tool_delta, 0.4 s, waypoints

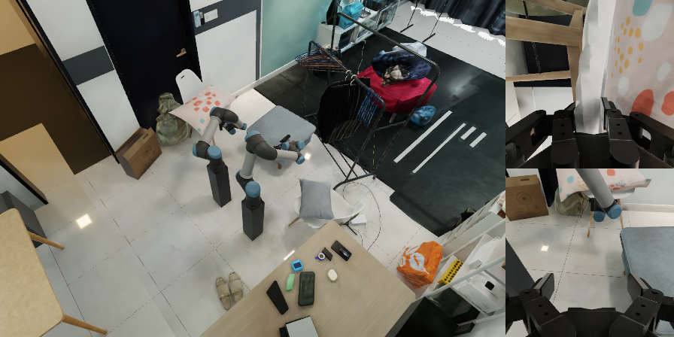R 224 1968 1739, -60 57 55, 68 1 73, 82. L -388 2310 2452, -59 1 81, 0 -100 1, 20. Camera 2728, 0 80 60, 100 0 0

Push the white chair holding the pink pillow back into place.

R500500500500500500501 L484499515500500500480
